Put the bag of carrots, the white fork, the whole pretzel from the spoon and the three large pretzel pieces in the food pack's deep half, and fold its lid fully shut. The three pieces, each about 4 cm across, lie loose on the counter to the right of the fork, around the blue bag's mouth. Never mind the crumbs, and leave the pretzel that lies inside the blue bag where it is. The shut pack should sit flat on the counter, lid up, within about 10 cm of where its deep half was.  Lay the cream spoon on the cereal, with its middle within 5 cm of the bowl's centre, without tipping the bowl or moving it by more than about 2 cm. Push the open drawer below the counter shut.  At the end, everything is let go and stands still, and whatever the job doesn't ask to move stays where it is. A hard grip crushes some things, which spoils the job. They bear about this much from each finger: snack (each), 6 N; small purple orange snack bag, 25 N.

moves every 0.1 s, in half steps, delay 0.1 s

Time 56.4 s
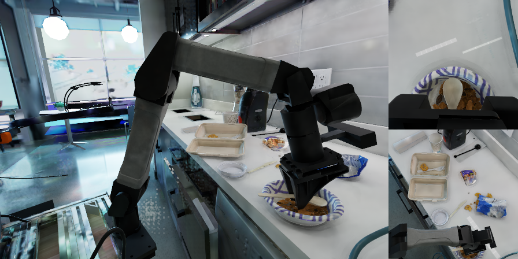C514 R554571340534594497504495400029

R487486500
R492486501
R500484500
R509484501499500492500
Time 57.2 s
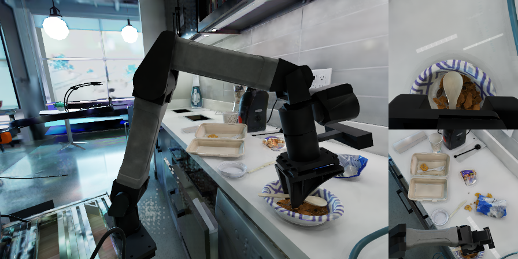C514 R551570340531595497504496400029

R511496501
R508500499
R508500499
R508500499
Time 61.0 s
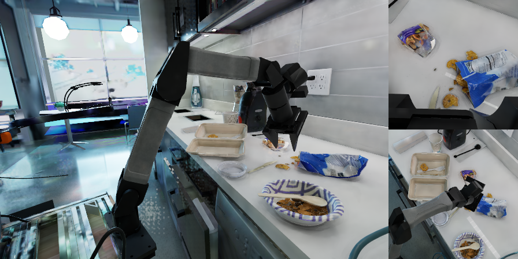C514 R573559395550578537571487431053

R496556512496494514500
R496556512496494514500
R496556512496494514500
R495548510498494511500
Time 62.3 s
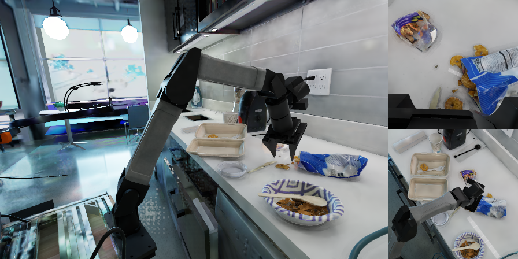C514 R573567397544582537574491433053

R497502497
R497502497
R497502497
R497502497
R497502497
R497502497
R497502497
R497502497
R497502497
R499514496499500504500
R500524494498500507500
R500526494498500507500
R499530496499500509500
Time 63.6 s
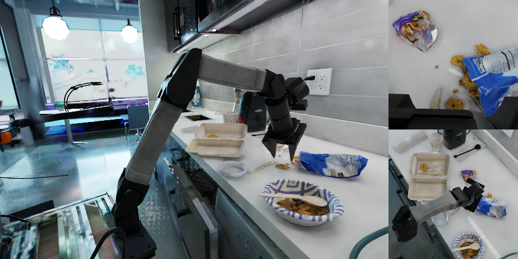C514 R573569397543583537574491433053

R497526497498500507500
R497522497498500507500
R497518497
R497520497498500507500
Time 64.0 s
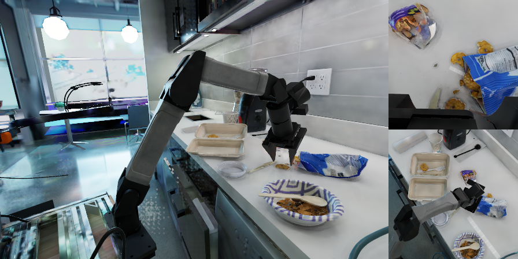C514 R573571397541584536574493433053

R497520497498500507500
R497520497498500507500
R497518497
R497516497
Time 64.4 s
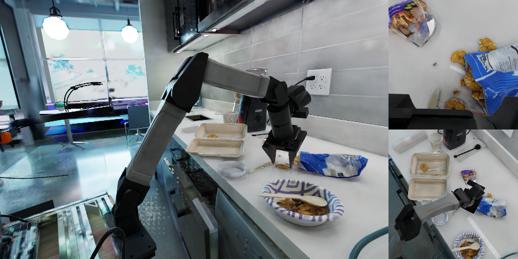C514 R572573397539585536574493433053

R497512497
R497512497
R497512497
R497512497
R497512497
R497512497
R497510497
R499506498
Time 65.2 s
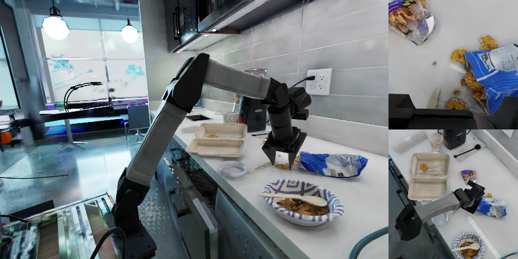C514 R572574397539585536574494434053

R499504498
R499504498
R499504498
R499504498
R499504498
R499504498
R499504498
R499504498
R499504498
R500502500501500502487
R500500500501500502487
R499500504
R497500505
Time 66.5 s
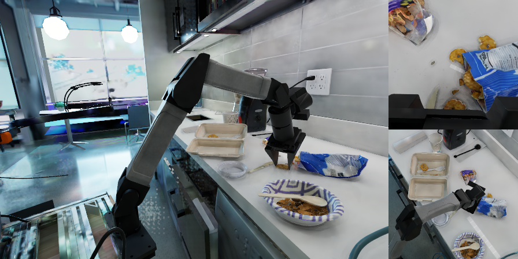C514 R573574396539585536574494433041

R497500505
R497500505
R497500505
R497500505
R497500505
hold
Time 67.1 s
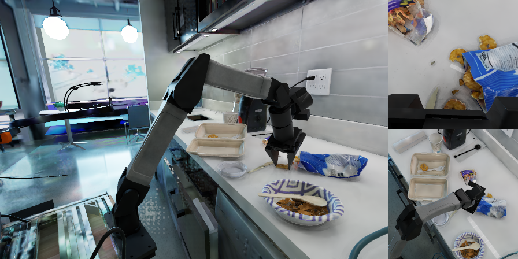C514 R573574396538585536574494433041

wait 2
R498482501501500496500
R501462502502500493500
R498436501504500486500
R498412501506500479500
R498386501508500474500
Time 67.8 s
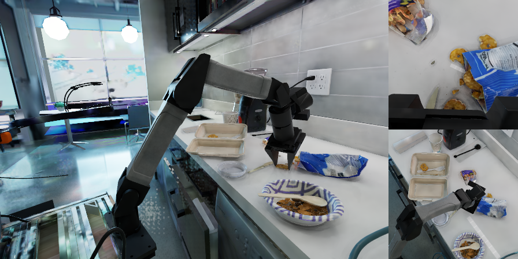C514 R572574396538585536574495433041

R498362501510500467500
R500370500508500468500
R503390501507500472500
R503418501506500479500
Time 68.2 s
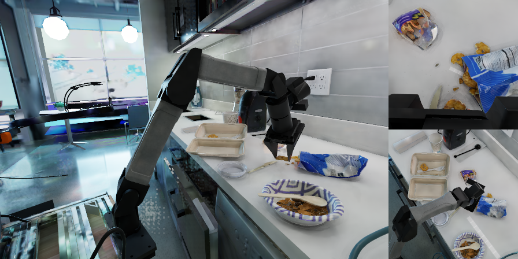C514 R572565396543582538574491433041

R503436501504500482500
R504436501504500482500
R504436501504500482500
R504438501504500482500
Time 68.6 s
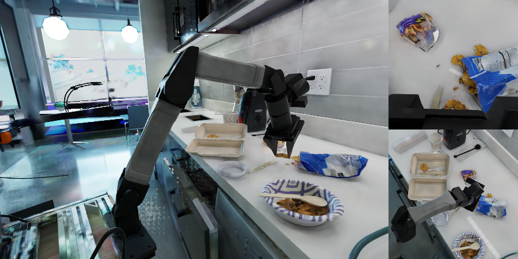C514 R572564396544582538574491433041

R504444501503500484500
R504462501502500489500
R507486502500500494500
R509502501
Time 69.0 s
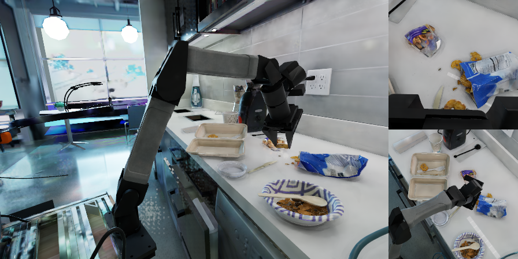C514 R572556396549578540573488433041

R507506502
R507506502
R506506500
R506508500
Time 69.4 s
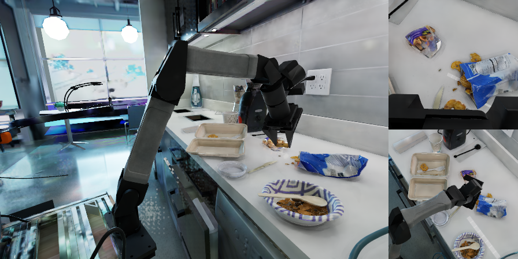C514 R572556397549577540574487433041

R506508498
R503508497
R503508497
R502508499
R502508499
R489490525501496497500
R479472551504490492500
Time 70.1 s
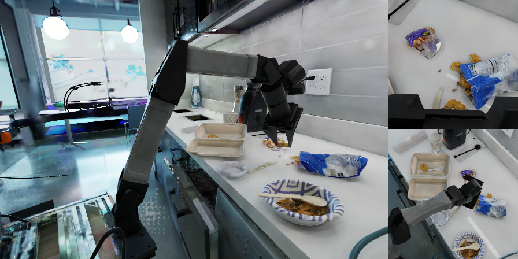C514 R572556397550577539573486433041

R466462575508484491500
R459456584511484488500
R457450578513486487500
R465450552511492490500
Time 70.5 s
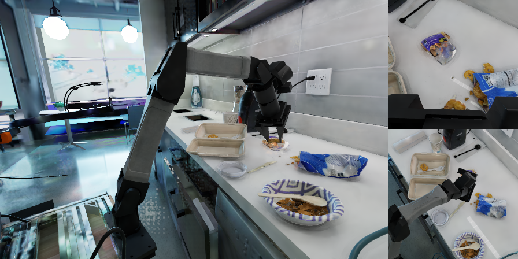C514 R568554411548575546580485441041

R462458551512494492500
R458468556511492496500
R449476568511490496500
R455480555510492499500
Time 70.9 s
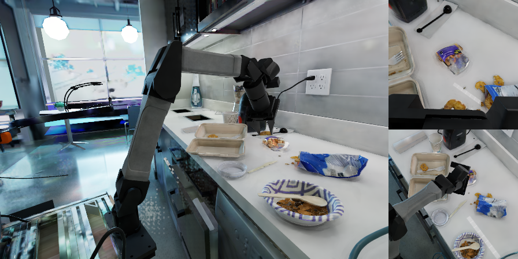C514 R564551421547572551583484446041

R455480553510492499500
R457478555510492499500
R452478565512490498500
R457482553510492499500
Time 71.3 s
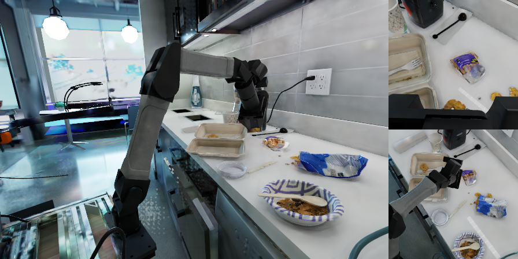C514 R558550432544570556586485452041

R456484557510492499500
R458486556511492501500
R454490564511492501500
R463492553509494501500
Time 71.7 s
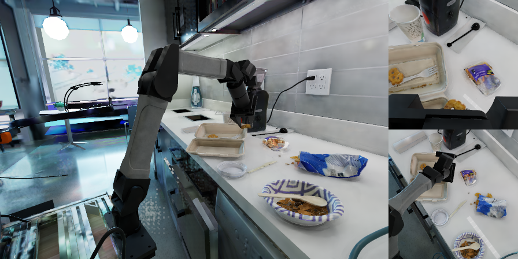C514 R552549443541567562589485457041

R462496557509492501500
R465498560509492501500
R463500572509492503500
R470504561508494504500
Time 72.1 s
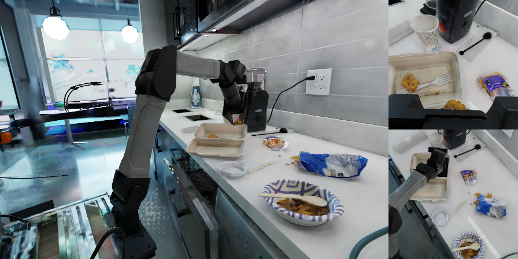C514 R546547453538564567592485463041

R471506565508494504500
R472504567509494503500
R469500576511492502500
R473498564509494503500
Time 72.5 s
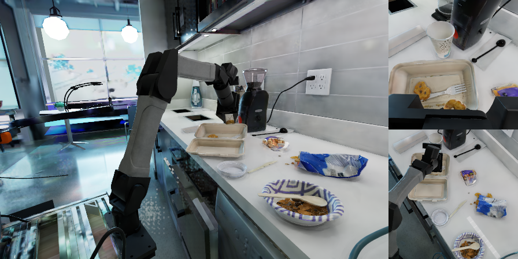C514 R540548464533561571594487468041

R477518558506494504500
R482538554500496506500
R484554554498496507500
R484550541496496508500
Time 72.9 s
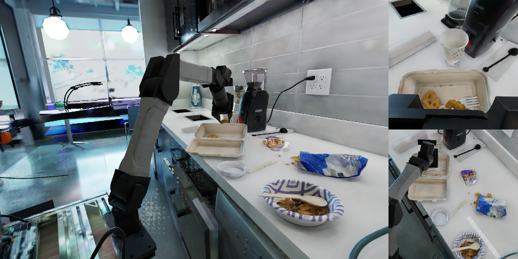C514 R537552474530561574595487472041

R488548527495498510500
R497536516496500508500
R503532509496502508500
R500534506496502508500
